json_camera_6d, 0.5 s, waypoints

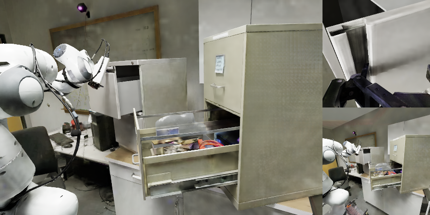R -326 -163 1093, 26 20 94, -32 94 -11, 83. Camera 662, -6 -97 -24
{"arm": {"position": [-0.326, -0.163, 1.093], "rotation": [0.910, 0.277, -0.309, -0.325, 0.939, -0.113], "gripper": 0.083}}

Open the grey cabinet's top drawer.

{"arm": {"position": [-0.370, -0.112, 1.055], "rotation": [0.907, 0.243, -0.344, -0.304, 0.943, -0.136], "gripper": 0.083}}
